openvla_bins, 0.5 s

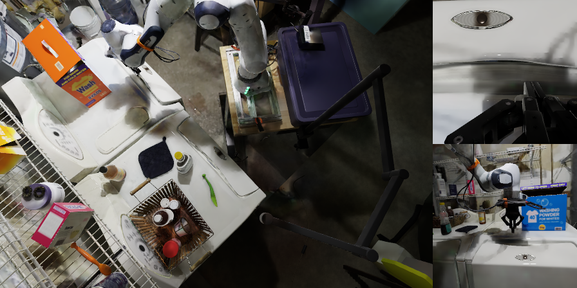R -436 -390 1267, 1 26 97, 67 71 -20, 0. Camera 1192, 0 -25 -97

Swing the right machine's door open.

121 127 144 129 128 128 0
